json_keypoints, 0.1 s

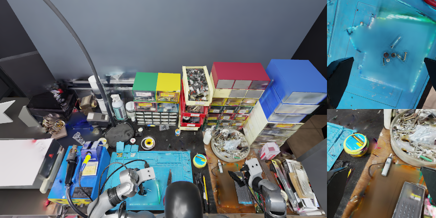R 228 -273 163, 73 35 -58, 38 -92 -7, 82. L 188 163 89, 14 -29 -95, -95 -29 -6, 82. Camera -74 66 935, 65 0 -76, 1 -100 0
{"right": {"points": [139.4, -314.7, 233.1, 208.4, -226.2, 166.8, 246.7, -320.3, 159.3]}, "left": {"points": [170.3, 198.0, 202.2, 139.0, 148.1, 85.9, 236.2, 178.0, 91.6]}}

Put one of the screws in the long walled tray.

{"left": {"points": [170.1, 198.1, 202.3, 140.8, 148.9, 86.0, 234.4, 177.6, 91.6]}}
